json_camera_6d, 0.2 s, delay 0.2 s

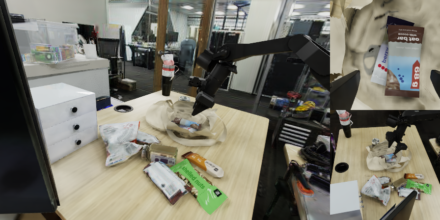R 119 -1 665, -48 79 39, 21 -33 92, 74. Camera 343, 10 -91 -39
{"arm": {"position": [0.119, -0.001, 0.665], "rotation": [-0.853, -0.523, 0.005, 0.207, -0.329, 0.922], "gripper": 0.074}}

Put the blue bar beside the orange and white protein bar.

{"arm": {"position": [0.107, 0.033, 0.689], "rotation": [-0.861, -0.502, 0.079, 0.269, -0.318, 0.909], "gripper": 0.075}}
